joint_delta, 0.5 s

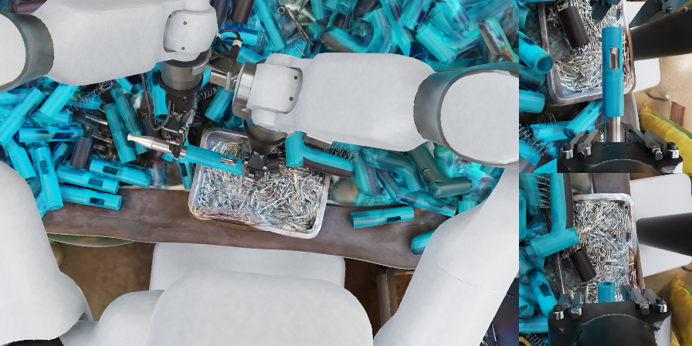R joints 65 79 -111 111 -73 35 18, 312 0 140, -15 13 -98, -97 15 17, 46. L joints 126 72 -66 -93 -61 28 65, 328 135 115, -47 8 -88, -87 16 47, 21. Camera 115 -30 1260, 16 1 -99, 9 -100 0

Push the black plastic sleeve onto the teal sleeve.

R487403426506273347587501 L481500533496494475493479
